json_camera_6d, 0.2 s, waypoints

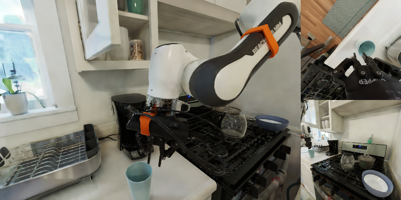R 14 195 391, -9 96 27, -96 -15 23, 31. Camera 453, -4 -97 -22
{"arm": {"position": [0.014, 0.195, 0.391], "rotation": [-0.263, 0.235, -0.936, -0.961, -0.153, 0.231], "gripper": 0.031}}

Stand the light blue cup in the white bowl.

{"arm": {"position": [0.008, 0.198, 0.385], "rotation": [-0.262, 0.225, -0.938, -0.961, -0.148, 0.233], "gripper": 0.030}}
